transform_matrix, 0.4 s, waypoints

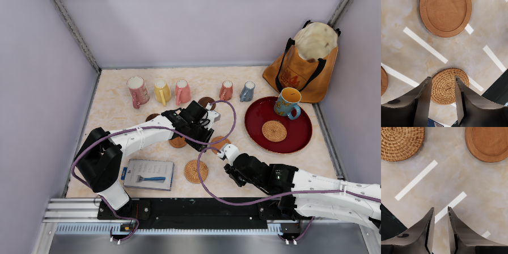R 128 -112 59, 45 47 -75, 74 -67 2, 19. L 230 0 84, 13 -50 -86, -70 -66 28, 33. Camera -107 17 855, 49 4 -87, 1 -100 -4
right matrix: 0.496 0.740 0.455 0.128 0.569 -0.672 0.474 -0.112 0.657 0.024 -0.754 0.059; gripper: 0.019
left matrix: 0.706 -0.697 0.126 0.230 -0.562 -0.659 -0.500 0.000 0.432 0.282 -0.857 0.084; gripper: 0.033

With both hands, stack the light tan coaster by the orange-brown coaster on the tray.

right matrix: 0.548 0.657 0.518 0.103 0.478 -0.754 0.451 -0.053 0.687 0.001 -0.727 0.064; gripper: 0.018
left matrix: 0.668 -0.744 0.027 0.200 -0.669 -0.616 -0.416 0.047 0.326 0.260 -0.909 0.064; gripper: 0.034
